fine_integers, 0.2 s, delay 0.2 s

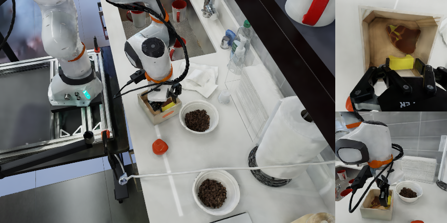R 319 -186 38, 12 5 -99, 92 38 13, 65. Camera 181 -791 942, 12 53 -84, 97 -22 0
31920,-18582,3804,17051,25437,1617,6526

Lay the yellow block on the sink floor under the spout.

31919,-18678,2727,17064,25498,1511,6527
